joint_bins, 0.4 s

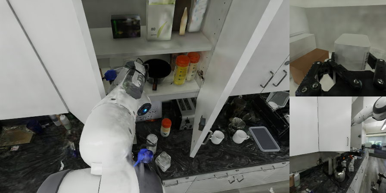R joints 3 25 5 -92 127 150 43, 840 151 654, 85 51 -9, 51 -86 0, 75. Camera 153 -60 1166, 70 6 -72, 9 -100 0

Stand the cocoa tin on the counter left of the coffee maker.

128 128 128 128 128 128 128 102
